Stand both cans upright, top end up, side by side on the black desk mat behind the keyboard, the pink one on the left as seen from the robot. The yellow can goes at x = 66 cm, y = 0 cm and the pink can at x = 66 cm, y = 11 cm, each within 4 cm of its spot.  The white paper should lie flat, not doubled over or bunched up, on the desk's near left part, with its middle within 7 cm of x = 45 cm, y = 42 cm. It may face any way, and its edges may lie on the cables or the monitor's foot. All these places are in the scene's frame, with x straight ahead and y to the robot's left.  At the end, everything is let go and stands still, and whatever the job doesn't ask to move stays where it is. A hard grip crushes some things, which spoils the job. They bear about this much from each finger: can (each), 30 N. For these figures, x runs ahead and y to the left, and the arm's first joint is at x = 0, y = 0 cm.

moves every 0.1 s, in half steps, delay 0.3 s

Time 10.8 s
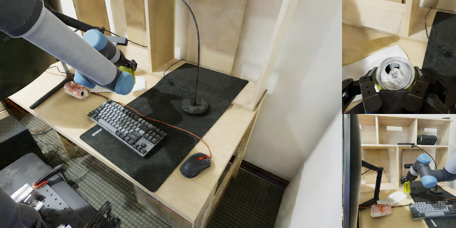C541 R449618472519571568596500473062

R644504384501518499500
R644504384501518499500
R639508385501516499500
R637510388500516500500
R612530409500512500500
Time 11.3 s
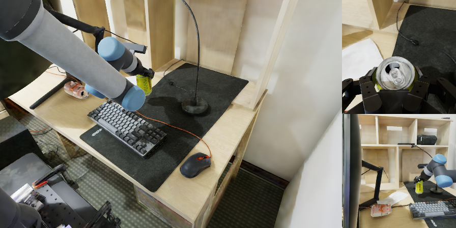C541 R471618454525571566594500465062

R588550430500508500500
R558562454
R538570471
R520562483
R511552492
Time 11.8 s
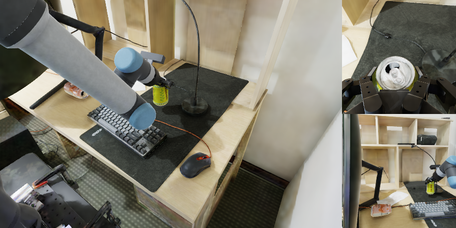C541 R488620440530571564591500458062

R504538496
R503524497
R501516499
R501510499
R500508500
